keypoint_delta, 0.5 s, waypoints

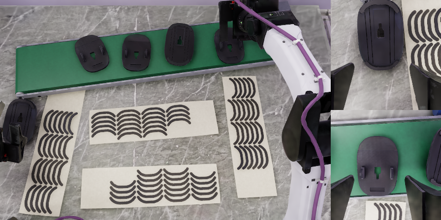R 218 755 562, -6 74 67, 99 -1 10, 79. L -379 791 264, 12 61 78, 98 4 -19, 85. Camera 863, 2 92 39, 100 -2 0

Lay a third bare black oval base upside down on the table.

R500500500505500501496500499 L499532505506490506497491506
